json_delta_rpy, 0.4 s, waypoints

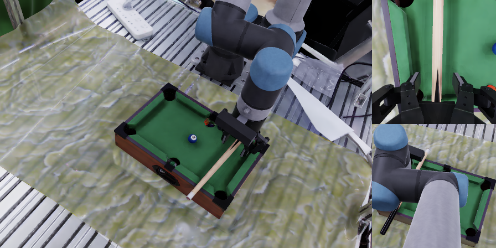R 324 179 92, 0 0 -100, -16 -99 0, 50. Camera 831 208 778, -57 -20 -80, -49 86 13

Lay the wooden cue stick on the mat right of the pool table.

{"arm": {"position": {"x": 1.2, "y": -0.5, "z": -2.0}, "rotation": {"roll": 0.0, "pitch": -0.1, "yaw": 0.1}, "grip": 0.00}}
